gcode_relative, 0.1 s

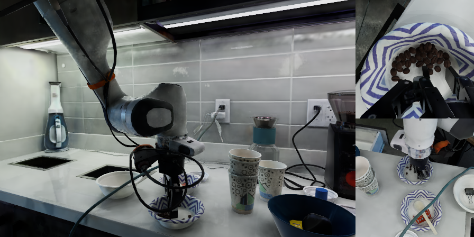R 530 82 14, 0 0 -100, 29 96 0, 30. Camera 261 -408 323, 51 86 -9, 86 -51 -1

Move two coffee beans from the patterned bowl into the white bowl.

G91 G1 X-1.2 Y-0.2 Z-0.9 A0.0 B0.0 C0.0 S26.1
